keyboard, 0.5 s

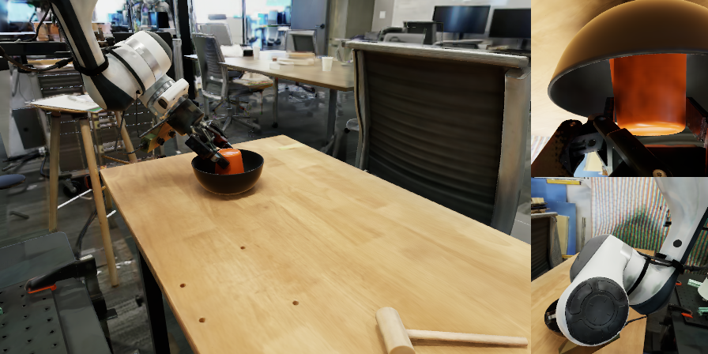R -85 311 810, 72 68 -17, 20 4 98, 63. Camera 380, 0 40 92, 100 0 0

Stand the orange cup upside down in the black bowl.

> a2 r4 z20
